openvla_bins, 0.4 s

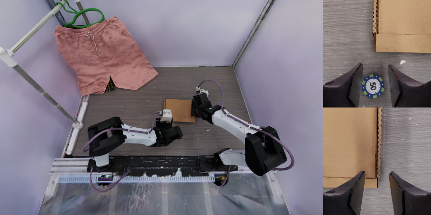R 214 28 880, 4 -16 99, 100 3 -3, 35. L 14 98 876, 3 -52 85, 100 4 -1, 39. Camera 855, -1 -49 -87

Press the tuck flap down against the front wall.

128 139 122 131 130 131 102 135 97 118 121 152 162 73
